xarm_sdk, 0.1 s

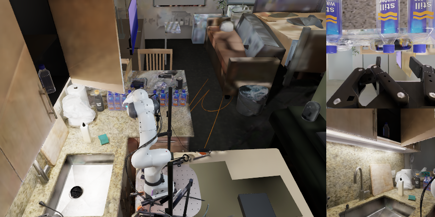R 104 -837 350, -19 -92 -33, 98 -20 0, 54. Camera 17 964 1626, -7 -77 -63, -100 10 0
arm.set_servo_cartesian([104.2, -837.0, 349.7, 179.8, 70.7, 78.2])
arm.set_gripper_position(574)

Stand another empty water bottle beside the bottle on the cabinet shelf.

arm.set_servo_cartesian([99.6, -836.8, 349.6, 180.3, 70.6, 78.5])
arm.set_gripper_position(568)
